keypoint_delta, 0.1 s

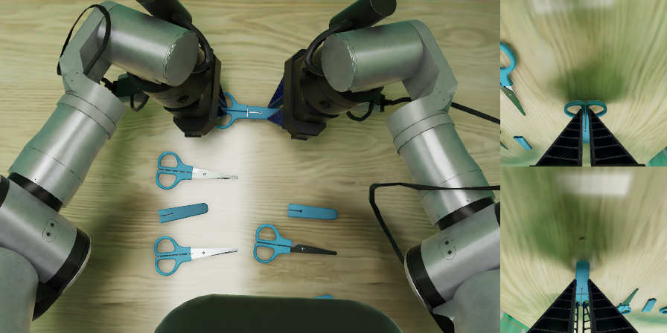R 35 1113 301, -34 94 2, -3 1 -100, 17. L -43 1113 307, 26 97 -2, 6 0 100, 10. Camera 1136, 0 98 19, 100 0 0

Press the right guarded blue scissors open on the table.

R523501498500501482501500516 L498502499500500490502500509
